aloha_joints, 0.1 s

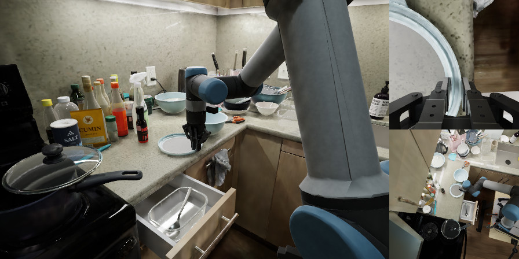R joints -208 -63 106 -133 -90 65, 572 -152 28, 0 0 -100, -100 5 0, 12. Camera 103 429 420, 58 -71 -39, -77 -63 0
[-3.630, -1.097, 1.857, -2.327, -1.570, 1.132, 0.15]

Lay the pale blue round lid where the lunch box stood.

[-3.630, -1.097, 1.857, -2.326, -1.570, 1.132, 0.00]
